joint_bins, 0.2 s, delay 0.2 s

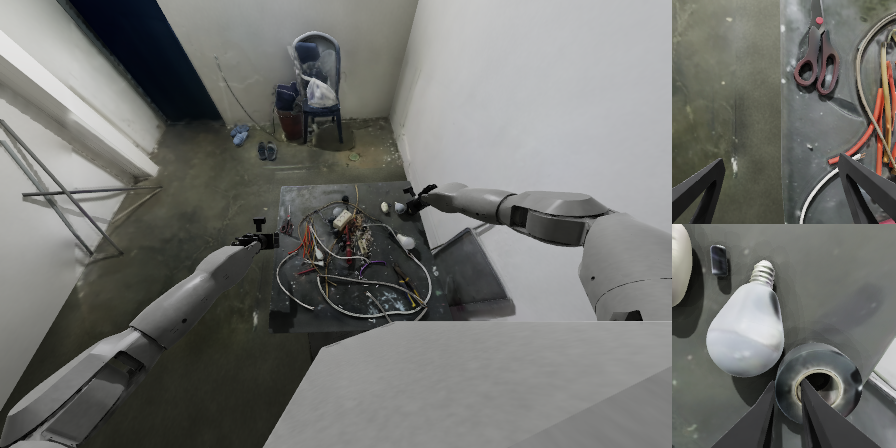R joints -48 -51 91 53 -78 -34 9, 575 -502 40, 21 4 -98, 20 -98 0, 20. L joints 34 49 -70 -86 80 32 -27, 587 247 125, 47 -10 -88, -23 -97 -2, 89. Torso joints -67. Base. Head -17 63. Camera 176 40 923, 44 -13 -89, -29 -96 0

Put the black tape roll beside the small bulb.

128 130 128 125 128 129 130 1 128 128 128 128 128 128 128 255 128 128 128 128 128 128
